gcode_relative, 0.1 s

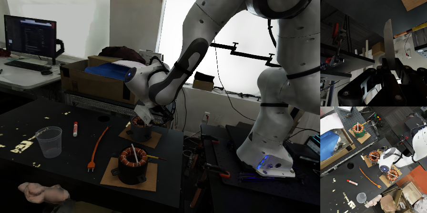R 390 -144 166, -54 -47 -70, 67 -74 -1, 19. Camera 406 577 572, 6 -90 -44, -98 -14 16

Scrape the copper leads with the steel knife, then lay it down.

G91 G1 X-2.8 Y-0.1 Z0.1 A0.6 B0.6 C0.9 S0.0
